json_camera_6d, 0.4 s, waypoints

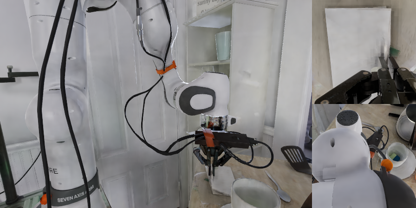R 197 241 554, 3 98 19, -97 -2 24, 9. Camera 390, -4 -98 -21
{"arm": {"position": [0.197, 0.241, 0.554], "rotation": [-0.243, 0.196, -0.950, -0.969, -0.018, 0.245], "gripper": 0.009}}

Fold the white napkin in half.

{"arm": {"position": [0.202, 0.241, 0.558], "rotation": [-0.256, 0.208, -0.944, -0.966, -0.011, 0.260], "gripper": 0.032}}
